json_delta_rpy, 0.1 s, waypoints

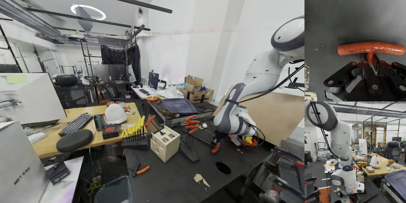R 449 -168 19, 18 0 -98, 1 100 0, 13. Camera 324 529 564, 71 -61 -35, -65 -76 1

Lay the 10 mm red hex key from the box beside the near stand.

{"arm": {"position": {"x": 0.9, "y": -0.1, "z": 0.3}, "rotation": {"roll": 0.3, "pitch": 0.3, "yaw": 0.2}, "grip": 0.39}}
